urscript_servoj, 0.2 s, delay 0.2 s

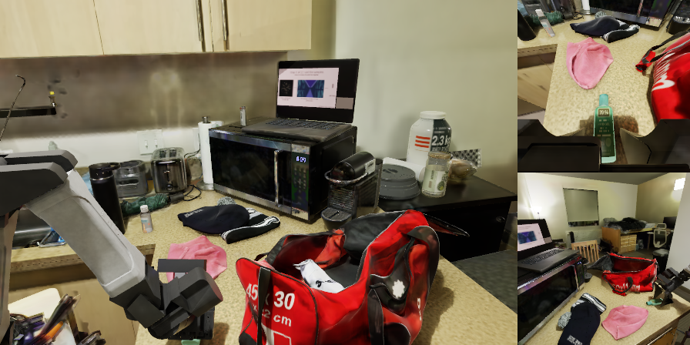R joints -22 108 40 3 -48 -56, 336 -25 20, 55 58 -60, 72 -69 -1, 68. Camera 115 -529 561, 61 72 -34, 75 -65 -4
servoj([-0.3837, 1.8765, 0.6988, 0.0592, -0.8403, -0.9779])
rq_move(21)

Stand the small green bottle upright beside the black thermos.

servoj([-0.2923, 1.7938, 0.8194, -0.1797, -0.6687, -0.9413])
rq_move(22)
